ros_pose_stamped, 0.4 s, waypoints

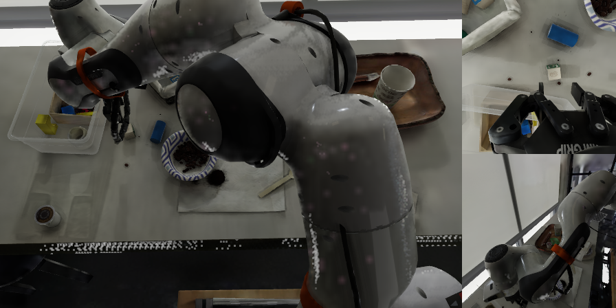R 523 464 106, -1 3 -100, -99 -14 1, 52. Camera -2 171 870, 46 0 -89, -1 -100 -1
pose: {position: {x: 0.5226, y: 0.4638, z: 0.1056}, orientation: {x: -0.756, y: 0.655, z: 0.015, w: 0.007}}
gripper: {position: 0.0516}

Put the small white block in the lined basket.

pose: {position: {x: 0.5206, y: 0.4618, z: 0.0742}, orientation: {x: -0.795, y: 0.607, z: 0.002, w: -0.005}}
gripper: {position: 0.0512}
